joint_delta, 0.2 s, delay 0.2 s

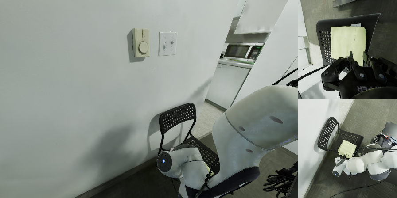R joints 35 73 -1 -87 -34 134 63, 478 217 -205, -2 -54 -84, 1 84 -54, 38. Camera 334 547 492, 76 -41 -51, -48 -88 -1

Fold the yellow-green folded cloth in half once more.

R558723484850528270478499
